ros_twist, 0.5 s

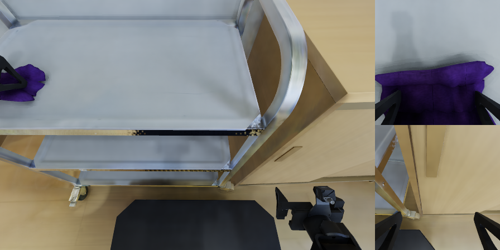R 299 -279 -213, 83 -8 -55, 0 -99 14, 99. L 484 441 26, 45 -4 -89, -9 -100 -1, 100. Base. Camera 219 27 289, 51 1 -86, 1 -100 0

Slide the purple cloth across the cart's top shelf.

right_twist: {linear: {x: 0.000, y: 0.000, z: 0.000}, angular: {x: 0.00, y: 0.00, z: 0.00}}
right_gripper: {position: 0.099}
left_twist: {linear: {x: 0.049, y: -0.034, z: -0.002}, angular: {x: 0.03, y: 0.02, z: 0.11}}
left_gripper: {position: 0.099}
cmd_vel: {linear: {x: 0.000, y: 0.000}, angular: {z: 0.014}}
